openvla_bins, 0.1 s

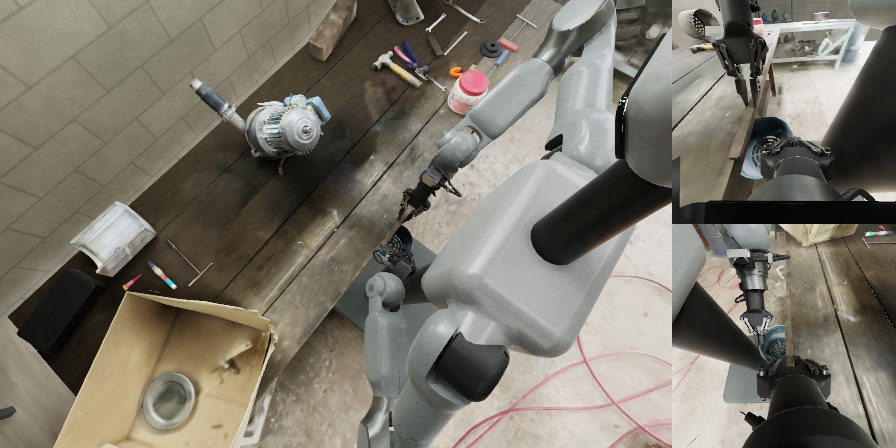R 220 -13 984, -31 62 72, -78 -60 18, 18. L 260 96 1027, 45 -32 83, 77 61 -18, 5. Camera 956, 0 -29 -96

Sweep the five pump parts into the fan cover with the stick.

124 124 123 128 128 128 0 128 128 128 128 128 128 0
